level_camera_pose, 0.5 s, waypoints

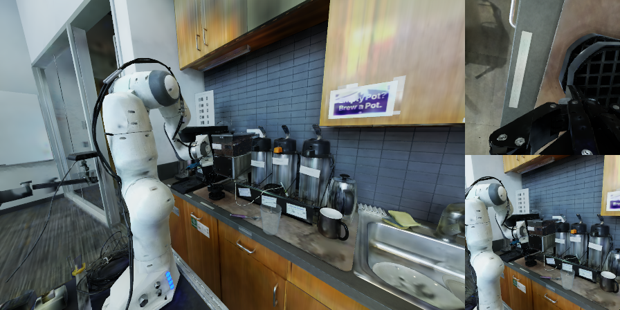R -148 384 890, 11 99 3, 50 -8 86, 1. Camera 625, 0 19 98, 100 2 0
R463596473511599503550492586001

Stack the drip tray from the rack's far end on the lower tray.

R463596473511599503550491586000
